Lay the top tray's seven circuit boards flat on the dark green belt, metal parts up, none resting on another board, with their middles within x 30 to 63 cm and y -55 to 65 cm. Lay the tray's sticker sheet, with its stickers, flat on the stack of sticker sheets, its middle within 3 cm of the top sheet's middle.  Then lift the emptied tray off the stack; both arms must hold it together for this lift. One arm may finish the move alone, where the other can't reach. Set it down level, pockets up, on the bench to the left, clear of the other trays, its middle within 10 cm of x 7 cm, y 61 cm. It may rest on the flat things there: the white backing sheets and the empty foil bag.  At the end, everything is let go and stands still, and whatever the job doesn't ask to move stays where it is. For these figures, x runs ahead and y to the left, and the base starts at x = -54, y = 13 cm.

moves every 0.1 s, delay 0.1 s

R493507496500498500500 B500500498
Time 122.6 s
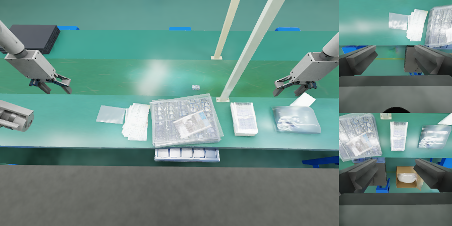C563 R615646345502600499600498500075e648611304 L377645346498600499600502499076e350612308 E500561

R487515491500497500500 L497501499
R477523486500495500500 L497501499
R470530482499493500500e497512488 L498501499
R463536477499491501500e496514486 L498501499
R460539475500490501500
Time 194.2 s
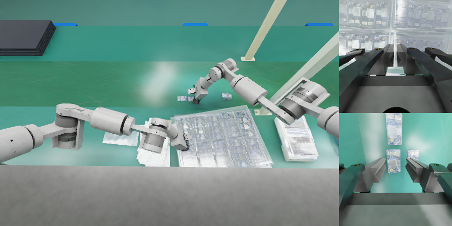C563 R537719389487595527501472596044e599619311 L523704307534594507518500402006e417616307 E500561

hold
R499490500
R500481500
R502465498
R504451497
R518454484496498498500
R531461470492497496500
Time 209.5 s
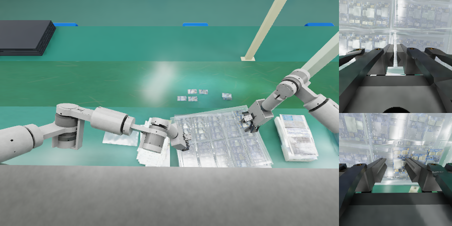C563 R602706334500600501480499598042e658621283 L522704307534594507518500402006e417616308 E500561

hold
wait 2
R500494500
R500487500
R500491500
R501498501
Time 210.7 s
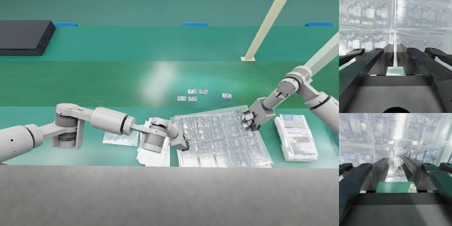C563 R602702335501600501480499598006e658620285 L523704307534594507518500402006e417616308 E500561

R499497505500501500495
R499498504500501500506
R499498503500500500506
R500503502500500500506
R500509501500500500506
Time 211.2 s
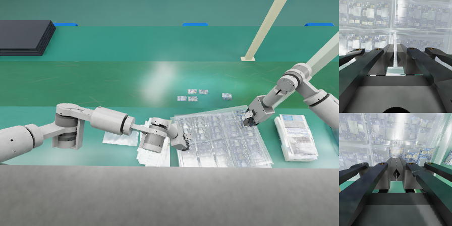C563 R602702336502600501481500598001e658620286 L523704307534594507518500402006e417616308 E500561

R500510500500500500505
R500508499500500500505
R503504485500500500505
R505500472
R504497480
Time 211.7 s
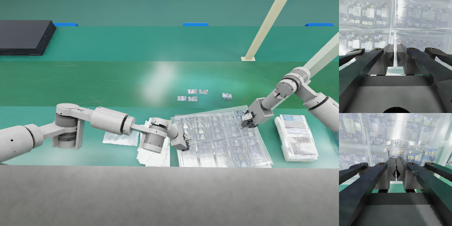C563 R602704330501600502481499598001e659620284 L523704307534594506518500402006e417616308 E500561

R502494494
R500490504
R499488508
R497495513
R497502517500500500505
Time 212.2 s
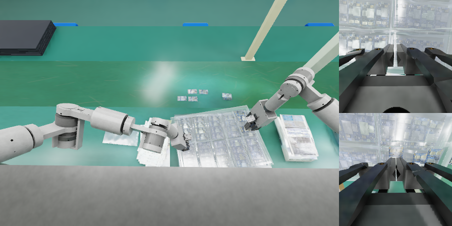C563 R603701332501600501481500598001e659620283 L523704307534594506518500402006e417616308 E500561

R499502511
R499500503
R500501500
R500501500
hold
R501500496498500499500
R502500493496500499500
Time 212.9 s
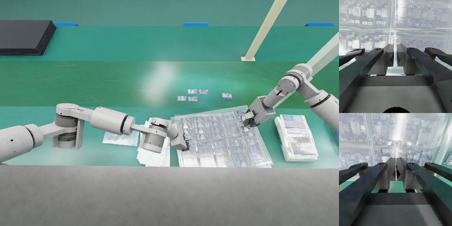C563 R603701334502600499482501598002e657620286 L523704307534594506518500402006e417616308 E500561

R502501491494500499500
R502501490493500499500
R501503491494500499500
R501505492495500499500
R500507495
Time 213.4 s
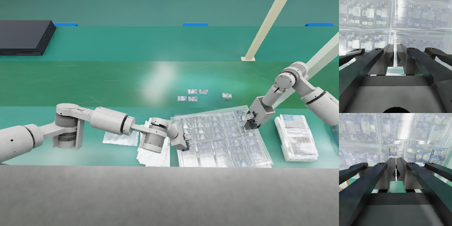C563 R604703330504599489482512598002e655620288 L523704307534594506518500402006e418616308 E500561

R500509499
R499505505
R498501510
R498492508
R499484504
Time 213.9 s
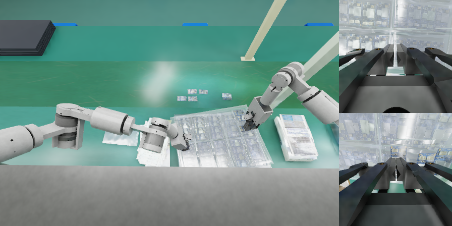C563 R603703331504599488481513597002e654620289 L523704308534594507519500402006e417616308 E500561

R500487501502500500514
R499492500504500501514
R498496500505500501522
R499500500505501501515
R499502501505501501526
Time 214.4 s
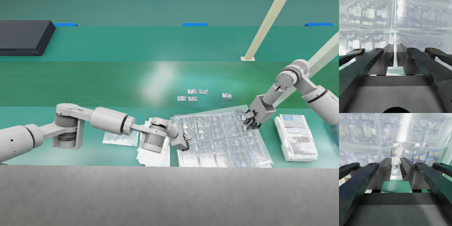C563 R602699332502600496482505598029e656620287 L523704308534594507518500402006e417616308 E500561

R499503500504500501519
R499507500503500501512
R500511500
R500507500
hold
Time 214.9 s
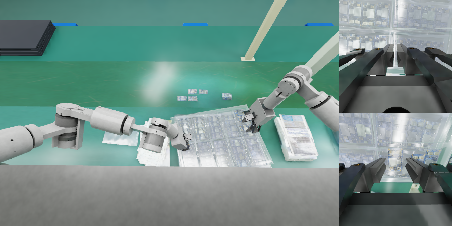C563 R602702332501600500482501598044e658620284 L523704308534594507518500402006e417616308 E500561

hold
hold
R500505500
R500509500501500500500
R500508499
R500507499
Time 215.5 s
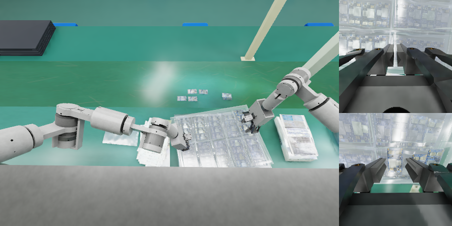C563 R602705332501600501482500598044e658621283 L523704308534594507518500402006e417616308 E500561

R500506500
R500506500
R500504500500500500483
R499501500500500500483
R499500500500500500487
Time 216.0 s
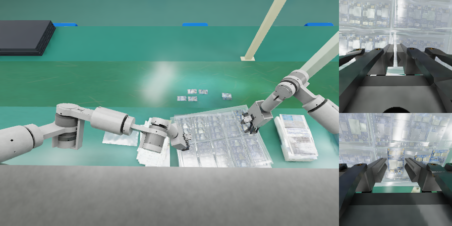C563 R602706332501600500482500598033e658621283 L522704308534594507518500402006e417616308 E500561

R501501499500501499494
R501499500501501500494
R500500500501500500494
R500501500500500500504
B500500505
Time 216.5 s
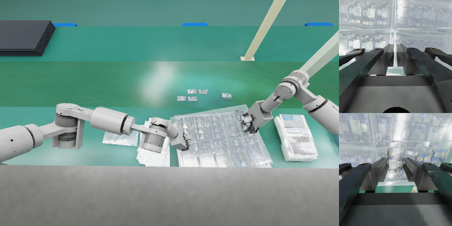C563 R602706332501600501482499598033e658621283 L522704308534594507518500402006e417616308 E500561

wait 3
R500491501
R500481501
R488478513501501501500
R477478527503502501500
R466488539504503502500
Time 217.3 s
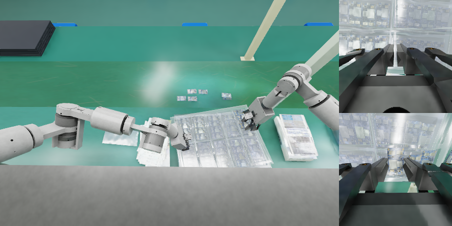C563 R597698337501600503483497599033e653621288 L523704308534594507518501402006e417616308 E500561

R460498547505504503500
R457501549505504503500
R457501549505504503500
R458502549505505503500
R456501550506504503500
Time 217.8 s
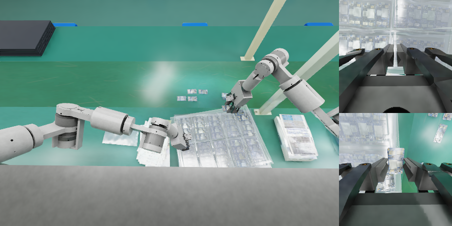C563 R576698363496599512492488599033e634621302 L523704308534594507518501402006e417616308 E500561

R457503549506504503500
R457505548505504503500
R462518543504504502500
R466530538504503502500
R480537521
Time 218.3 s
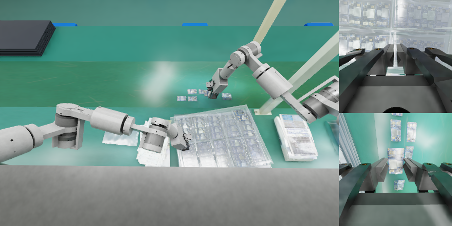C563 R555708389493597522501478598033e613619312 L522704308534594507518501402006e417616308 E500561

R494543504
R498532500500500500514
R499520500500500500513
R500510499500500500510
hold
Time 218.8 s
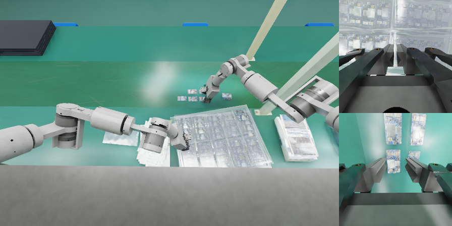C563 R554720390493597522501478598044e607619312 L523704308534594507518501402006e417616308 E500561

hold
hold
R499491500
R499482500
R501468499
R503456499
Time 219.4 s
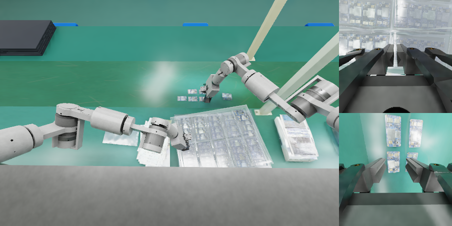C563 R554710389493597522500478598044e611618312 L523704308534594507518501402006e417616308 E500561

R514453489498499499500
R525455478495498498500
R535472469494496498500
R544491461492496497500
R547500459491496497492
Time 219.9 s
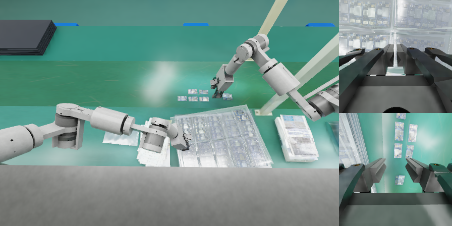C563 R570694374495599511494489599043e626618311 L523704308534594507518501402006e417616308 E500561

R546503459492496497492
R546502459492496497485
R547503458491495496491
R545503460492496496500
R543503461492496497500
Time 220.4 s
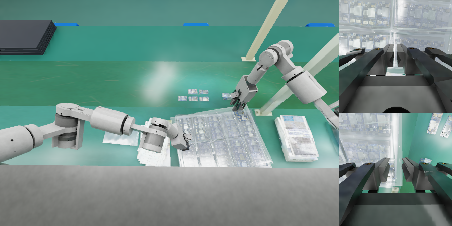C563 R592695354501600497486503599026e641619303 L523704308534594507518501402006e417616308 E500561

R537507467493496498500
R531510473495497498500
R518514484497499499500
R507519494
R502516498
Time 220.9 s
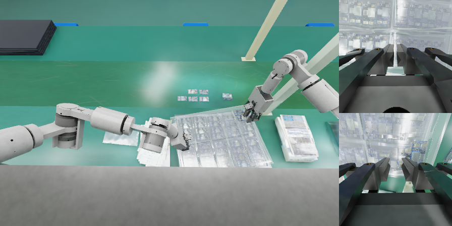C563 R605701343503599489482511598026e651618296 L523704308534594507518500402006e417616308 E500561

R500512499
R501506495
R502501489
R503501486
R504501485
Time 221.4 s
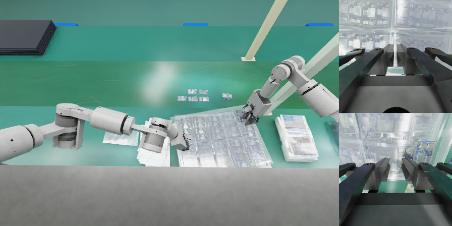C563 R604704340503599490481511598026e652620293 L523704308534594507518500402006e417616308 E500561

R504501487
R503501487
R502490492
R501480498
R497487509505500500521
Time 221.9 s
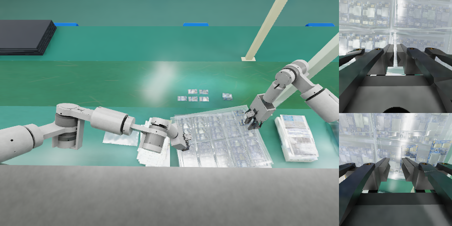C563 R606700335503599490482510598029e656620289 L523704307534594507518500402006e417616308 E500561

R493496518511500502521
R496505514508500502515
R499512507504500500500
R499508503
hold
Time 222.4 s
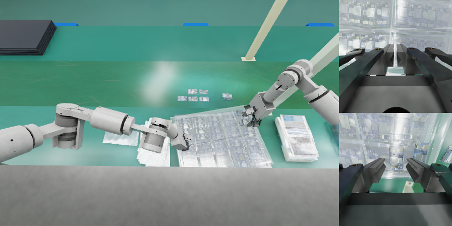C563 R604702340502600500481500598046e657620288 L523704308534594507518500402006e417616308 E500561

hold
hold
R499504501
R498508502500501501500
R498508501
R499507500
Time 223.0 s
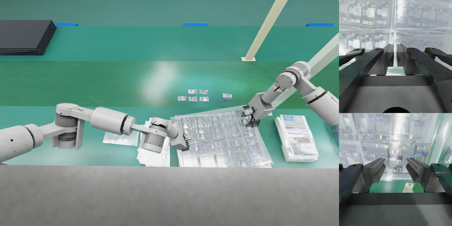C563 R603704341501600501482500598046e656620288 L523704308534594507518500402006e417616308 E500561

R500506500
R500506500
R500503500500500500480
R500500500500500500480
R500500500500500500487
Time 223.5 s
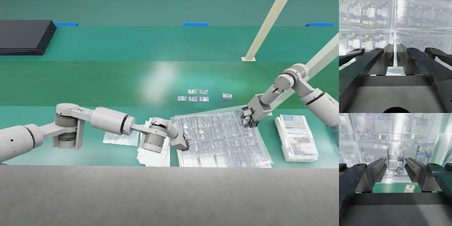C563 R603706341501600501482500598033e656621287 L523704308534594507519500402006e417616308 E500561

R501501498500500500494
R500499499500500500494
R500500500500500500494
R500500500500500500504
R500491500
R500482500
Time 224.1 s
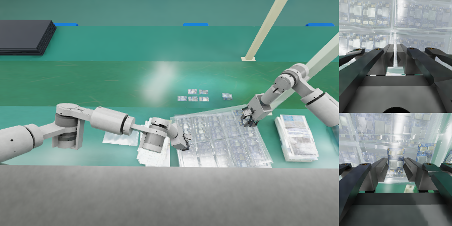C563 R603705340501600500482500598033e655620288 L523704308534594507519500402006e418616308 E500561

R493478514502501501500
R486477528504503502500
R478488542505504502500
R473499551507504502500
R471501555508504503500
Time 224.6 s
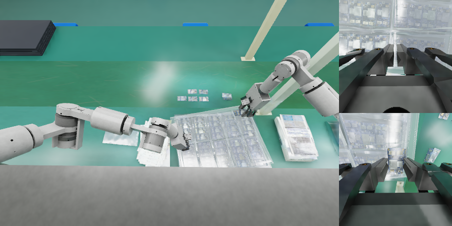C563 R594697360498599510488490599033e647619298 L523704308534594507518500402006e417616308 E500561

R471501555507504503500
R471501556507504503500
R470501554507503503500
R470503554507504503500
R471505554508504503500
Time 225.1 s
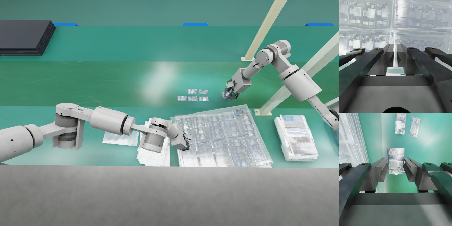C563 R579698390494597523497476597033e631618309 L523704308534594507518500402006e417616308 E500561

R475519548507503502500
R478532540505503502500
R486537522503502501500
R497540504
R499529500500499500514
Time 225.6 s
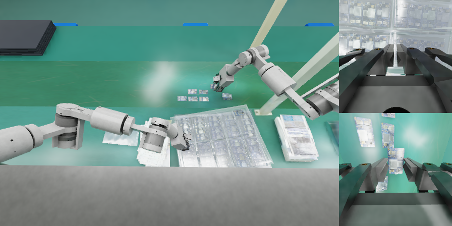C563 R572714404493595530501470595033e618617314 L523704308534594507518500402006e417616308 E500561

R499519499500500500513
R499509499500500500510
R499502500
hold
hold
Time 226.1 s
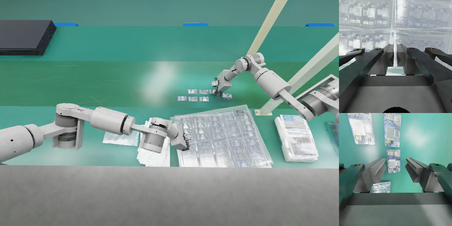C563 R572719403493595530501470595044e616618313 L523704308534594507518500402006e417616308 E500561

hold
R500490500
R500481500
R502466498
R504453496
R514455480495499498500
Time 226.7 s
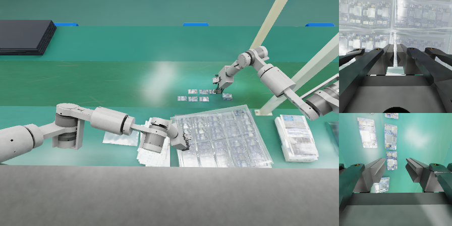C563 R572702401493596528500472596044e622617313 L523704308534594507518500402006e417616308 E500561

R519458466492497498500
R526477453490495497500
R532496447489495496500
R532502444488495496500
R531504444488495497500
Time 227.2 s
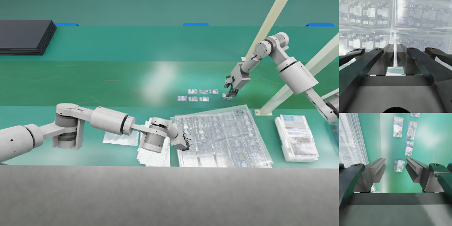C563 R585694378497599511491489599044e635616310 L523704308534594507518500402006e417616308 E500561

R531504445488495497500
R531504446488495496500
R526507454490496497500
R522509461492496498500
R514515477495498498500
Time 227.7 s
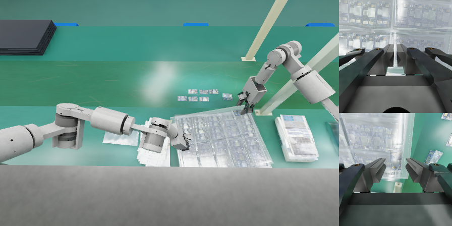C563 R600698350502599490482510598044e645618303 L523704308534594507518500402006e418616308 E500561

R506520490
R501517497
R500512499
R502506494
R503502488
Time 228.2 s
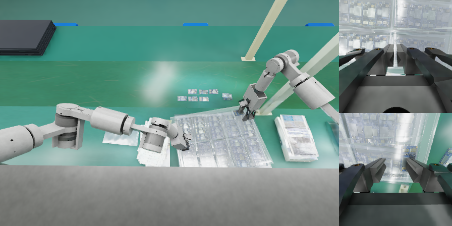C563 R601704348503599489482511598044e646619299 L523704308534594507518500402006e417616308 E500561

R502501485
R503501484
R503501486
R503501487
R502490493
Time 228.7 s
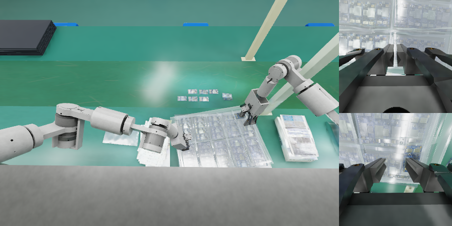C563 R602704340503599489481511598044e650620295 L523704308534594507518500402006e417616308 E500561

R501480499
R497486513505500501500
R493495526510500502500
R494504520508500502500
R497511510504501501500
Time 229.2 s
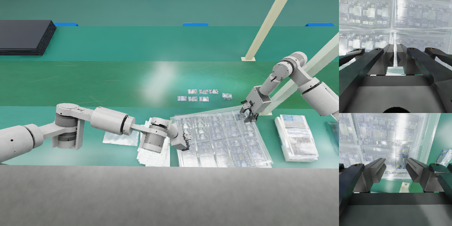C563 R600700347501600499481501598044e651619294 L523704308534594507518500402006e417616308 E500561

R499507504
R500502501
hold
hold
R499505501
R498509502
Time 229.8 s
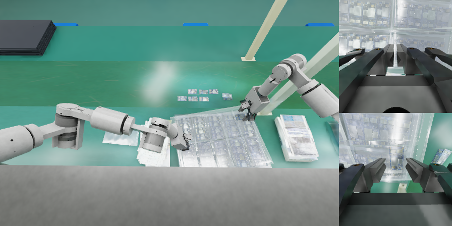C563 R600703349501600500482500598044e651620294 L523704308534594507518500402006e417616308 E500561

R498509501500499499500
R499507500
R500507500
R500507500
R500503501500500500482
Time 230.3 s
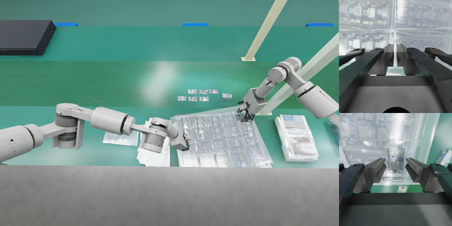C563 R600706349501600500481500598044e650621293 L523704308534594507518500402006e417616308 E500561

R500500500500500500482
R500500500501500500487
R501501498500500500494
R500499499500500500494
R500500500500500500494
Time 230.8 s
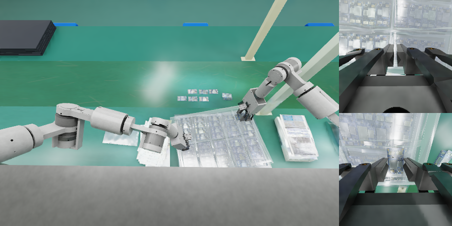C563 R599706349501600501481499598033e650621293 L522704308534594507519500402006e417616308 E500561

R500501500500501500504
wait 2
R500490500
R500480500
R489479516501502501500
R478479533503504501500
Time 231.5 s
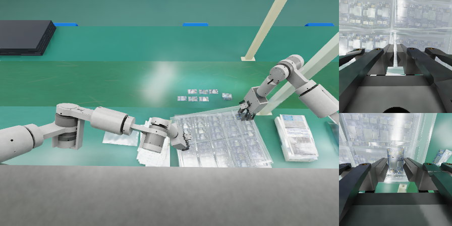C563 R599700350501600501483499599033e647620297 L523704308534594507518500402006e418616308 E500561

R468489546505505502500
R462500553506506502500
R460504555506507502500
R460505554506506503500
R464519550505505503500
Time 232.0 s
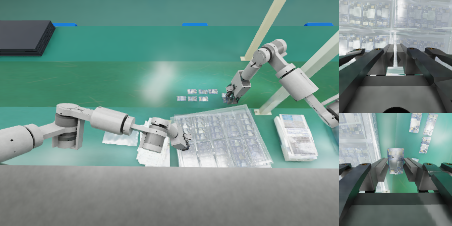C563 R578700381497599512496488599033e628618310 L523704308534594507518501402006e417616308 E500561

R470532544504505502500
R481539524503503501500
R495546505
R499535500500500500514
R499521499500500500513
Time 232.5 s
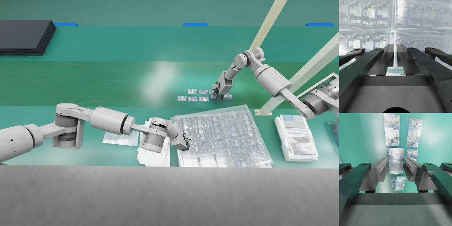C563 R572720390497599515500485599039e615617314 L523704308534594507518501402006e417616308 E500561

R500510500500500500510
R500502500
hold
hold
R500490500
R500480500
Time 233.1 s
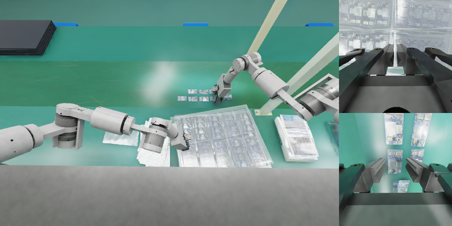C563 R571718389497599515499485599044e615617314 L523704308534594507518501402006e417616308 E500561

R499464499
R500452497
R494449482498497500500
R489452467496495501500
R485470453494493501500
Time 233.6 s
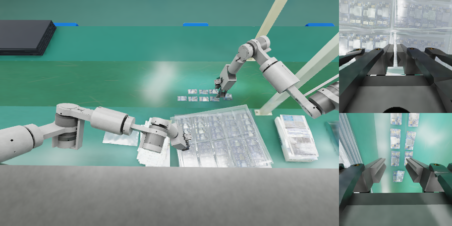C563 R568694379495599511494489599044e622618312 L523704308534594507518501402006e417616308 E500561

R483487442493491501500
R494495438494492503500
R504498437494493504500
R524502441494495505500
R537501449495496507500
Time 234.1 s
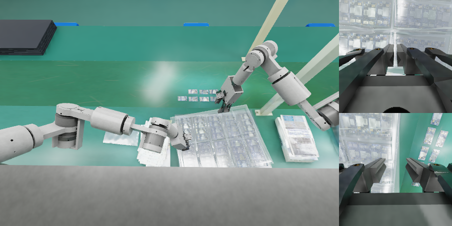C563 R570692347487599498481499598044e637621299 L522704308534594507518501402006e417616308 E500561

R549502457496498507500
R555503464497501507500
R558503466498501507500
R556503465498501509500
R553509468497501509500
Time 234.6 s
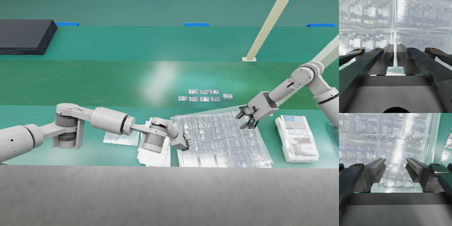C563 R596693330474596494480501598044e662619278 L523704308534594507518501402006e418616308 E500561

R546514472497501510500
R526519485499501507500
R508523494499501504500
R500518499499501504500
R500514500500501503500
